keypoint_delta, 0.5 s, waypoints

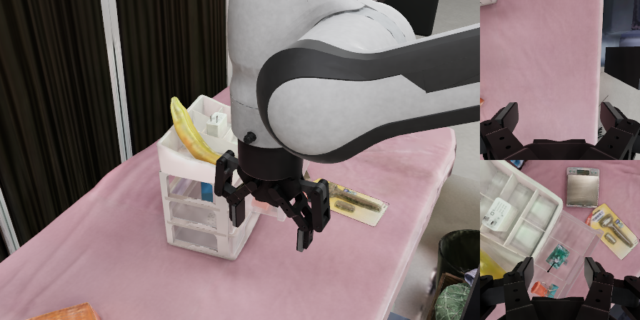R 54 433 849, 1 98 21, 98 -5 19, 54. L 34 451 493, 1 100 1, 86 -1 -51, 85. Camera 760, -1 57 82, 100 1 0

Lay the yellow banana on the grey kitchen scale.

R364513456507505489489486550
